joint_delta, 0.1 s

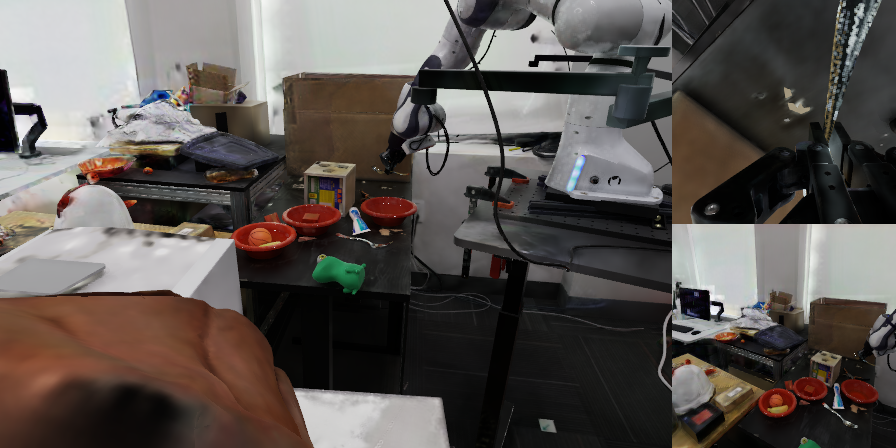R joints -37 67 3 -88 -11 177 -5, 618 -401 81, 30 -18 -94, 38 92 -6, 11. Camera 5 1104 558, 45 -80 -39, -87 -49 0

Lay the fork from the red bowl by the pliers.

R486550512564524504521489
